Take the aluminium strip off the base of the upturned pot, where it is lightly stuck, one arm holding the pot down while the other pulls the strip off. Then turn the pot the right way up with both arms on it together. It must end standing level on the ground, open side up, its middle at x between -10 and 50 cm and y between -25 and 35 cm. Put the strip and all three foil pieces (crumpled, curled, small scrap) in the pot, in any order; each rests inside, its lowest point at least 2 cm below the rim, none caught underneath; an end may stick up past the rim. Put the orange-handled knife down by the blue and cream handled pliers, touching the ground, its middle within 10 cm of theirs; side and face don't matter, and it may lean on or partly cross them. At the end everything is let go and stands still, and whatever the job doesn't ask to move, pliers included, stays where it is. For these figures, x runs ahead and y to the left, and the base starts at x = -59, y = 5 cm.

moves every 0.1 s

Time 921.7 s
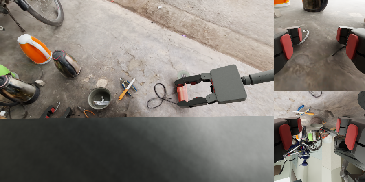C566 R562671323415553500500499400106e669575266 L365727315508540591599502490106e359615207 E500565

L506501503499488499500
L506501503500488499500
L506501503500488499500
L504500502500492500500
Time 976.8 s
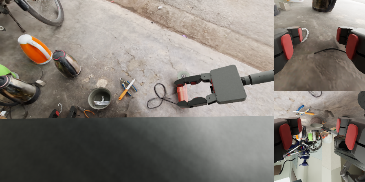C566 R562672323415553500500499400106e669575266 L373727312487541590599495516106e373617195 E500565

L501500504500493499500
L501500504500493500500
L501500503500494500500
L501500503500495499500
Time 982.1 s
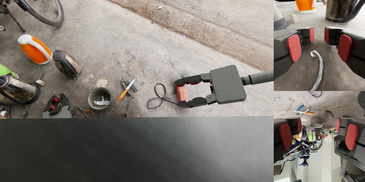C566 R562672323415553500500499400106e669575266 L355728340470531590595505530026e383628220 E500565

L501502499
L501503499500500500519
L500502500
L500502499
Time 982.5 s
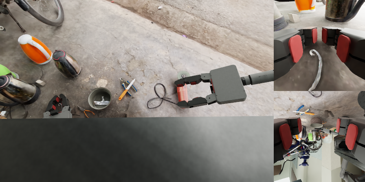C566 R562672323415553500500499400106e669575266 L356729339470531590595505530031e384629221 E500565

L501502498500500500516
L501501499
L501502499500500500519
L501503498
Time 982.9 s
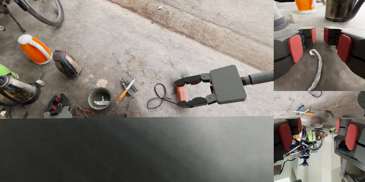C566 R562672323415553500500499400106e669575266 L356729339470530591595505530034e385629223 E500565

L500502498500500500506
hold
hold
hold
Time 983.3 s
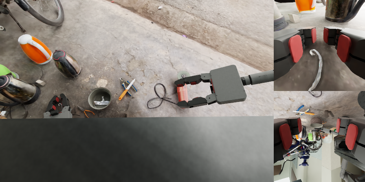C566 R562672323415553500500499400106e669575266 L356729339470530591595505530034e385629223 E500565

L501500500
L501499499
L500498499
L500498499
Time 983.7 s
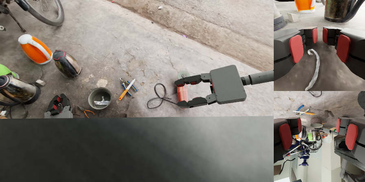C566 R562672323415553500500499400106e669575266 L357729340471530591595503530033e385629222 E500565

L500496499500500501510
L500494499
L500492498
L501492496500500500519
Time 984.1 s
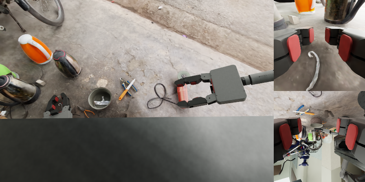C566 R562672323415553500500499400106e669575266 L357726339470530591595504530040e384628218 E500565

L501496496
L500499498
L500500499499500500516
hold
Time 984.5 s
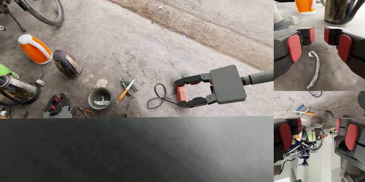C566 R562672323415553500500499400106e669575266 L357726339470530591595503530025e383628216 E500565

hold
L500500500500500500524
hold
hold
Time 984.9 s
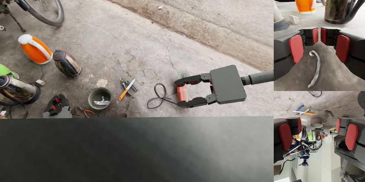C566 R562672323415553500500499400106e669575266 L357726338470531590595504530029e383627215 E500565

L500500500500500500524
hold
L500500500500500500507
L500500500500500500516
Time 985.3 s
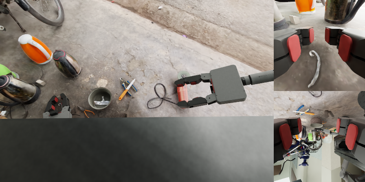C566 R562672323415553500500499400106e669575266 L357726338470531590595504530037e383627215 E500565

hold
L500499500500500500509
L500500500500500500515
hold
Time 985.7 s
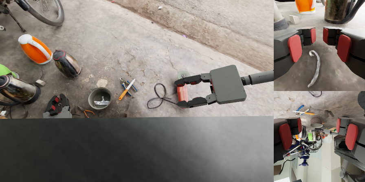C566 R562672323415553500500499400106e669575266 L357726338470531590595504530027e383627215 E500565

L500499500500500500510
L500499500500500500515
hold
L500500500500500500512
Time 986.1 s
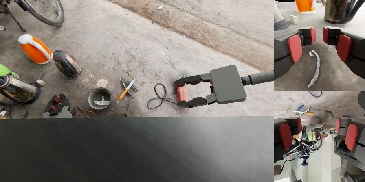C566 R562672323415553500500499400106e669575266 L357726338470531590595504530036e383627215 E500565

L500500500500500500509
hold
L500500500500500500511
L500500500500500500508
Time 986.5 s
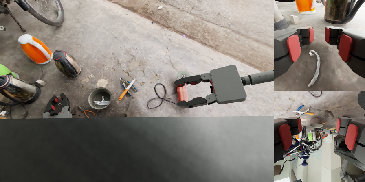C566 R562672323415553500500499400106e669575266 L357726338470531590595504530028e383627215 E500565

hold
L500500500500500500518
hold
hold
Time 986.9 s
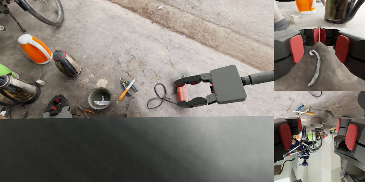C566 R562672323415553500500499400106e669575266 L357726338470531590595504530026e383627215 E500565

L500499500500500500519
hold
hold
L500500500500500500518
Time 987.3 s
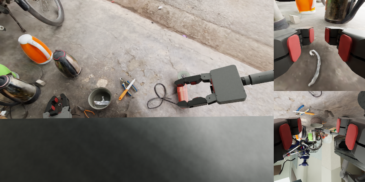C566 R562672323415553500500499400106e669575266 L357726338470531590595504530039e383627215 E500565

hold
hold
L500500500500500500519
hold
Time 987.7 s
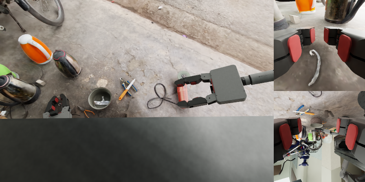C566 R562672323415553500500499400106e669575266 L357726338470531590595504530025e383627215 E500565

hold
L500500500500500500525
hold
L500500500500500500506
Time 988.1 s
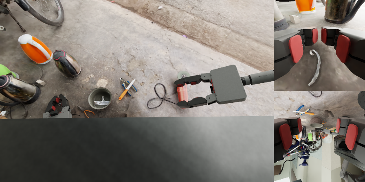C566 R562672323415553500500499400106e669575266 L357726338470531590595504530031e383627215 E500565

L500500500500500500519
hold
L500499500500500500508
L500500500500500500517
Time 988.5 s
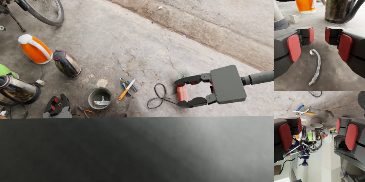C566 R562672323415553500500499400106e669575266 L357726337470531590595504530036e383627215 E500565

hold
L500499501500500500509
L500499500500500500512
hold
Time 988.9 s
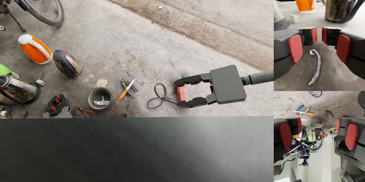C566 R562672323415553500500499400106e669575266 L357726337470531590595504530030e383627215 E500565

L500500500500500500512
L500500500500500500505
hold
L500500500500500500517
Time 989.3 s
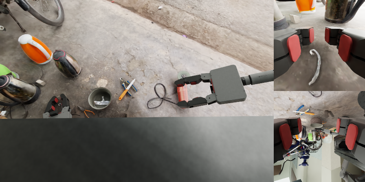C566 R562672323415553500500499400106e669575266 L357727337470531590595504530040e383627215 E500565

hold
hold
L500499500500500500518
hold
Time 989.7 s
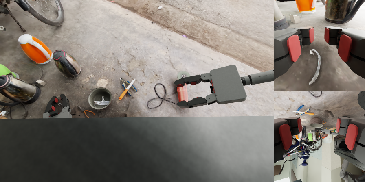C566 R562672323415553500500499400106e669575266 L357726337470531590595504530025e383627215 E500565

hold
L500500500500500500519
hold
hold
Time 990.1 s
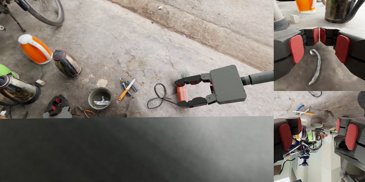C566 R562672323415553500500499400106e669575266 L357726337470531590595504530027e383627215 E500565

L500500500500500500522
hold
hold
L500500500500500500526
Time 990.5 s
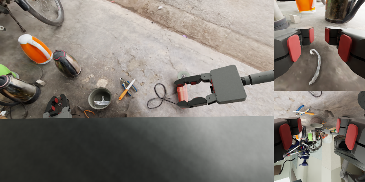C566 R562672323415553500500499400106e669575266 L357727337470531590595504530038e383627215 E500565

hold
hold
L500500500500500500525
hold
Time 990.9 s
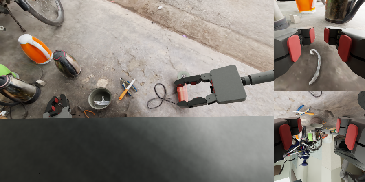C566 R562672323415553500500499400106e669575266 L357727337470531590595504530026e383627215 E500565

hold
L501500500500500500524
hold
L500499500500500500509
